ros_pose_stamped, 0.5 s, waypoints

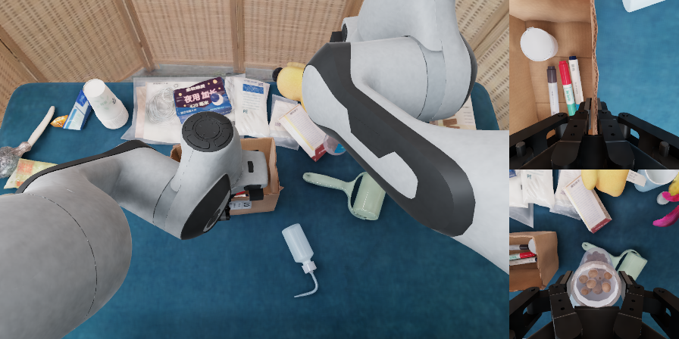R 481 -173 288, 0 -1 -100, 10 -99 1, 53. L 365 61 126, -1 1 -100, -99 -13 1, 4. Camera 151 -7 872, 36 0 -93, 3 -100 1
right_pose: {position: {x: 0.4814, y: -0.1729, z: 0.2885}, orientation: {x: 0.999, y: 0.052, z: 0.000, w: 0.005}}
right_gripper: {position: 0.0526}
left_pose: {position: {x: 0.3652, y: 0.0610, z: 0.1264}, orientation: {x: 0.751, y: -0.660, z: -0.005, w: 0.000}}
left_gripper: {position: 0.0043}

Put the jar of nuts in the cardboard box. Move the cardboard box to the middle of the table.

right_pose: {position: {x: 0.4745, y: -0.1709, z: 0.2929}, orientation: {x: 0.997, y: 0.073, z: -0.003, w: 0.000}}
right_gripper: {position: 0.0128}
left_pose: {position: {x: 0.3705, y: 0.0581, z: 0.1234}, orientation: {x: 0.752, y: -0.659, z: 0.001, w: -0.001}}
left_gripper: {position: 0.0000}
